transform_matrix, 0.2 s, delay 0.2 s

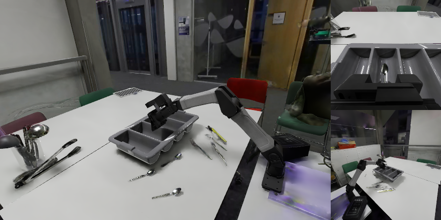R 621 59 116, 78 0 -62, 0 -100 0, 20. Camera 14 753 646, 55 -73 -41, -81 -58 -5
matrix: 0.622 -0.002 0.783 0.621 -0.003 -1.000 0.000 0.059 0.783 -0.002 -0.622 0.116; gripper: 0.020

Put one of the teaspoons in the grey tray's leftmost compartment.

matrix: 0.650 0.101 0.753 0.555 0.069 -0.995 0.074 0.093 0.757 0.004 -0.654 0.156; gripper: 0.021
